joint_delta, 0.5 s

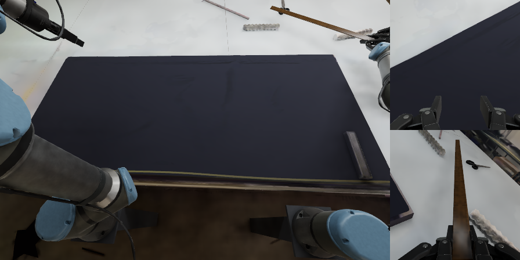R joints -119 -164 -31 -34 135 -74, 894 -827 119, 76 40 -50, 64 -59 49, 23. L joints -57 -92 -95 -69 67 60, 599 501 328, 40 -24 -88, -51 -86 0, 58. Camera 13 -8 726, 47 7 -88, 5 -100 -5

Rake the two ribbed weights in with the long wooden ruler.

R499480468544488495477 L500500500500500500501
